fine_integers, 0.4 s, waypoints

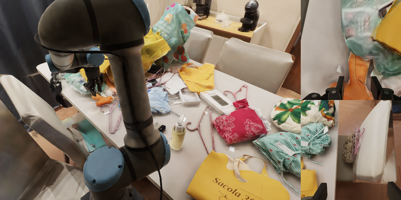R 369 -352 419, 47 2 -88, 1 -100 -2, 88. L 274 798 57, 0 0 -100, 96 29 0, 42. Camera -119 -4 707, 55 54 -64, 70 -71 1
36944,-35201,41903,-30282,-124,-7590,8759,27391,79791,5677,-18698,-25218,-39,4225

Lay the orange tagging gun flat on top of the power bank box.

36944,-35201,41907,-30281,-124,-7591,8760,27504,79721,2045,-19047,-24947,-89,4242
